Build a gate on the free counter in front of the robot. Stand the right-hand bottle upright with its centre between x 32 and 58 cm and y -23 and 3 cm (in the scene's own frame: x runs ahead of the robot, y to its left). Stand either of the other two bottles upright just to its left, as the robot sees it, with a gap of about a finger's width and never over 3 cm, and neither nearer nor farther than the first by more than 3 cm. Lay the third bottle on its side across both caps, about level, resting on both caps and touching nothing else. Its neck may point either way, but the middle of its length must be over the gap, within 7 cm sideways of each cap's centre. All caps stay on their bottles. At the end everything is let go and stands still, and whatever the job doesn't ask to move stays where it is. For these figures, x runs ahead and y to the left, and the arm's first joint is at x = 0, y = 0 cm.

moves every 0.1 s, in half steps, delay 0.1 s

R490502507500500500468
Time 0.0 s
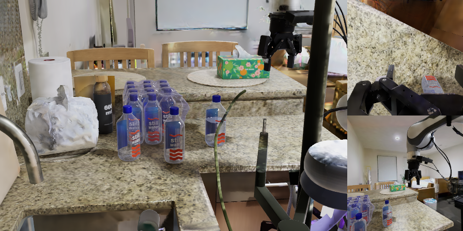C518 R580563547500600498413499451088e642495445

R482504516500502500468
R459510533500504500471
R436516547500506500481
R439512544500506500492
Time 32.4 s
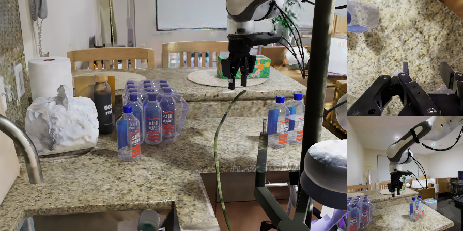C518 R551580569501600502421502438051e623487475

R424490475494500503500
R419490473493498501500
R416490473493498501500
R405490471493496501500
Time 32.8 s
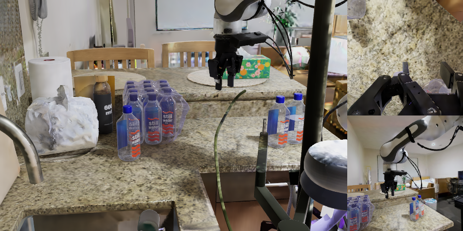C518 R538580567500600502424501434051e619487479

R424490475493498501500
R421492475494498500500
R418490475494498500500
R408490473496496499500
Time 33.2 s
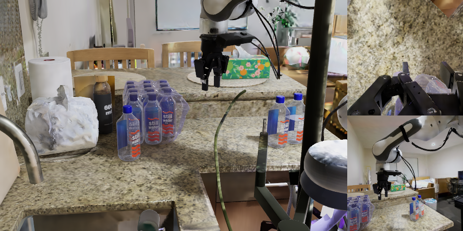C518 R528579564499600501427500432051e615488483

R429490478
R428490479497498497500
R424490480497496497500
R412490478497494497500
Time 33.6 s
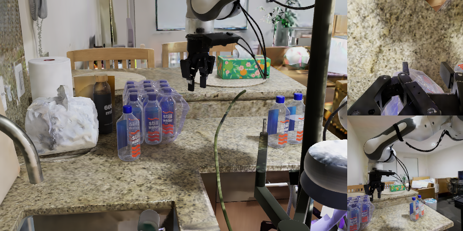C518 R517579562499600500430499429051e611489488

R431490482
R426492480499498496500
R421490480499496496500
R409490478500496497500
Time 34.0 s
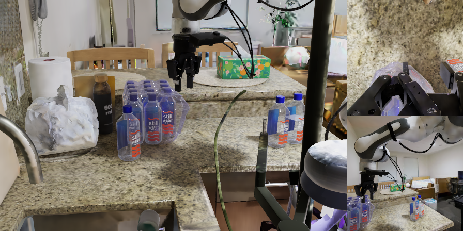C518 R506579559499600500433499426051e606491493

R429490480
R426492480499498496500
R421490480499496496500
R408488476499494496500
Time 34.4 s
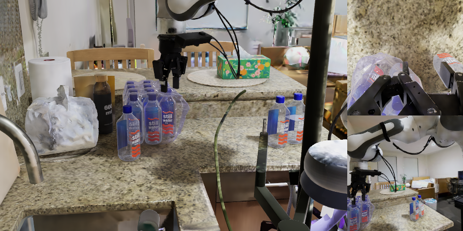C518 R495579557499600500436499423051e600494498

R426490480
R422492479500496497500
R418492480500496497500
R412490478500496497500
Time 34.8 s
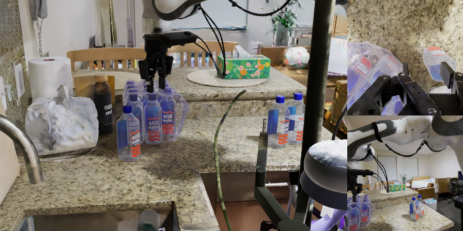C518 R483578554498600500440499420051e592498503

R426490478
R432490480499498496500
R441490483
R446488483500498497500
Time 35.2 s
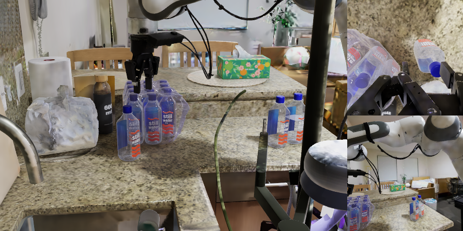C518 R474578553499600499442499418051e586503506

R452490483
R459490482
R466490483
R470490485500500497500
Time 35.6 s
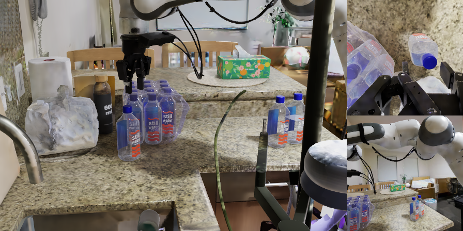C518 R469578552499600499444499417051e582506508

R473490485
R473490485
R473490482
R479490482
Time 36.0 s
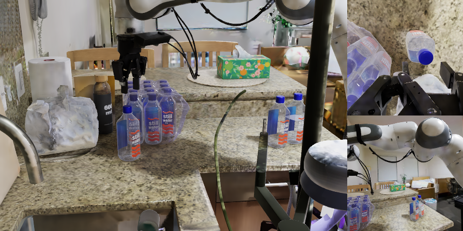C518 R465578552498600499444498417051e579509509

R484490482
R490490484
R494488486
R496490487
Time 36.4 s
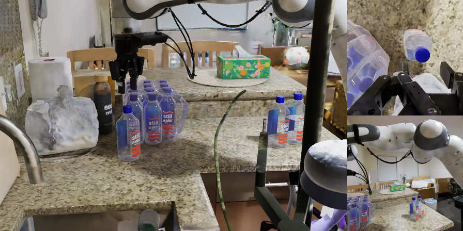C518 R464578551499600499444498417051e578510509

R497494492
hold
R501502504
R503502506
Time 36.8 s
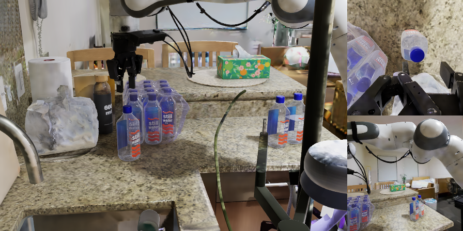C518 R464576549500600499444499417051e577510508

R501502504
hold
hold
hold
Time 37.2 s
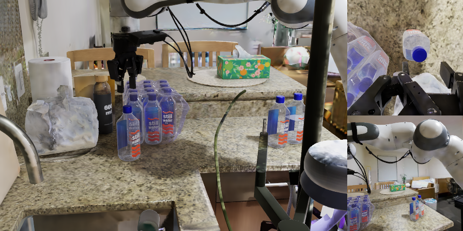C518 R464577550500600499443500418051e577511508

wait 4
R500506500
R500514500
R500534497500502500500
R500552497
R497564497501504501500
R497564497
R500556497501506501500
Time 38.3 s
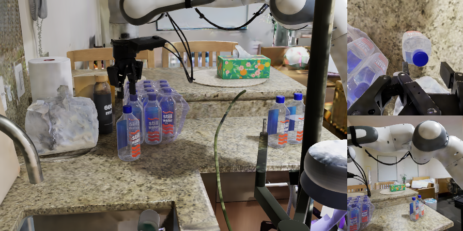C518 R464585550501600499443499418051e576512509

R500540497
R501532499
R500526500
R500526500
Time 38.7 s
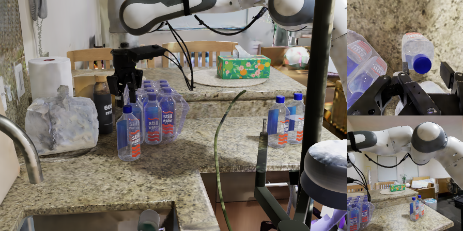C518 R464589550502600498442500419051e576512509

R500526500
R499524499
R499524499
R500524500
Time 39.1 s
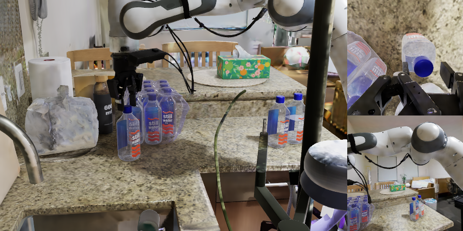C518 R464592549502600498442499419051e576512510

R500518500
R500514500
R500510500
R500508500
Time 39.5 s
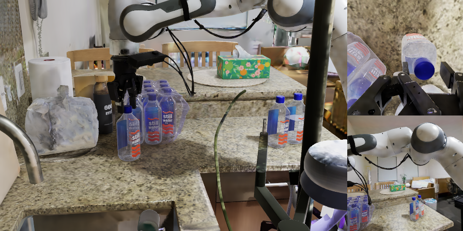C518 R464593549502600498442499419051e576513510

R500508500
R503506500
R504502499
R507496499
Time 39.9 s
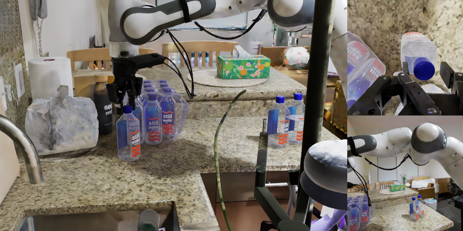C518 R463595549500600499441499419051e576513510

R507494499
R507492499
R506494500
R504496501
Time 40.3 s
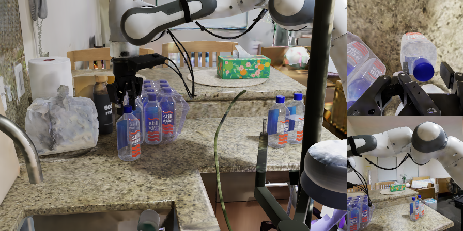C518 R463594549500600500441500419051e576512509

hold
hold
hold
hold
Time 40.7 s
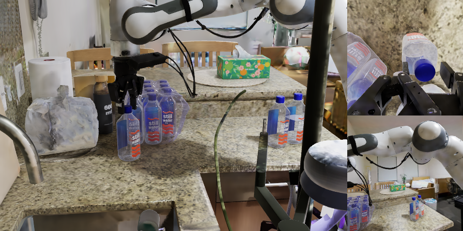C518 R464594549501600500441500419051e577511509

hold
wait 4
R496502499499500501460
R496500499499500501460
R496500499499500501460
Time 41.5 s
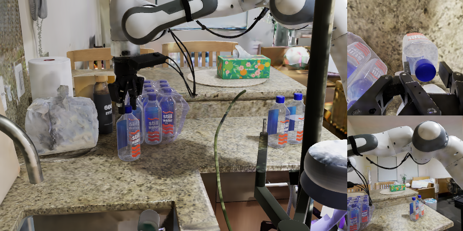C518 R464594550500600500441500419037e577511509

R497502500499500501464
R497502500499500501471
R497502500500500500471
R497494500500500500471
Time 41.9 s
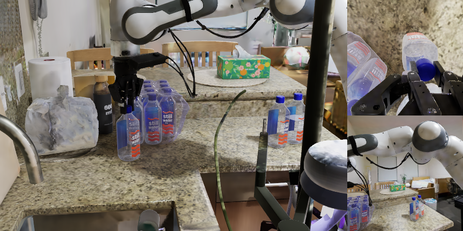C518 R464594550500600500441500419030e577511509

R497486500
R499466496501500496490
R500448494504502493490
R507430487513504484490
R511422483520506474490
R515420476528510466490
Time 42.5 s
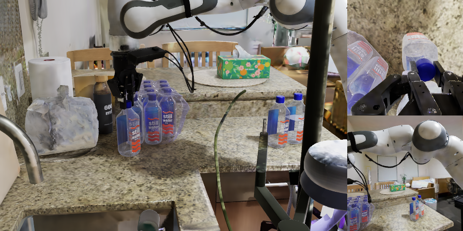C518 R465587548505600503441505420030e575512507

R514424475534514460490
R515434479538516459490
R516446484538516459490
R535460501535516462490
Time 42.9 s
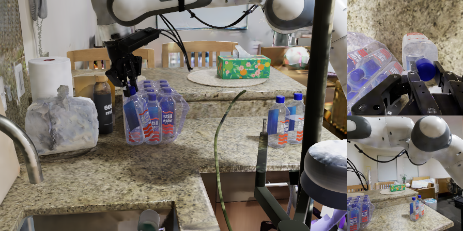C518 R470575543527594521441534427030e568515501

R555468515534516463490
R575478532528514469490
R586482541524512473490
R596484542523512474490
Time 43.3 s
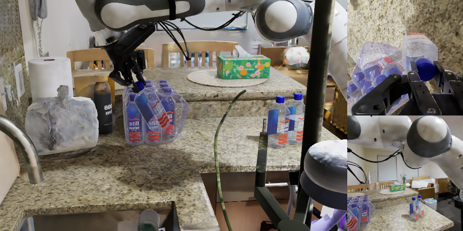C518 R477573545540587530443549434030e565518497

R581482529518508482490
R589480524518508482490
R598478524518508482490
R612478529520508480490
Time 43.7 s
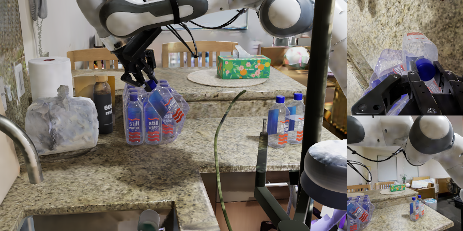C518 R487573550549581534445558440030e568514497

R596480525517506483490
R598482527517506483490
R599484528518504482490
R606486532521506482490
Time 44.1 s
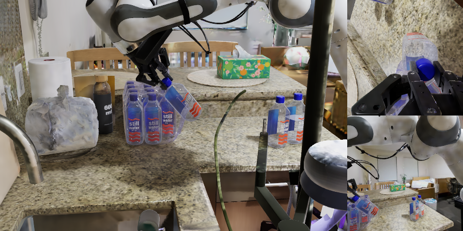C518 R499572554556574537449567445030e573509496

R588486525517504486490
R591486525517504486490
R593484528518504484490
R602484534520504483490
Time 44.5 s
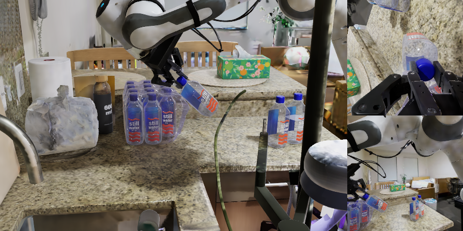C518 R511572558563566540454574451030e578505496

R585486528516502487490
R588486528516502487490
R589484529518502487490
R598484532521504484490
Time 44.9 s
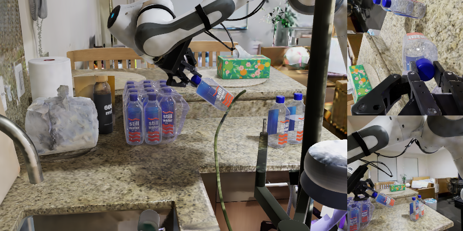C518 R523572562569558543459581457030e583501495

R581486527517502489490
R582486528517502489490
R586486529518502487490
R596484534520502486490
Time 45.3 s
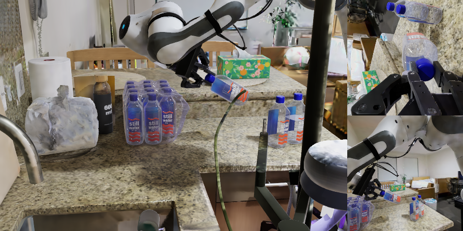C518 R534572567575549545465586464030e587499494

R579486528516502487490
R582486528516502487490
R584484529517502489490
R593484534520502486490
